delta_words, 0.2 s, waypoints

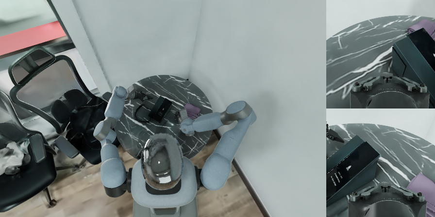R 88 1299 663, -19 68 71, 96 -3 29, 0. L -105 1317 794, 73 64 23, 30 -1 -95, 0. Camera 1377, -1 88 47, 100 1 0

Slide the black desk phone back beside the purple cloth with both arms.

R left 10 down 17 near 2 tipaway 2 cw 3 tipleft 3
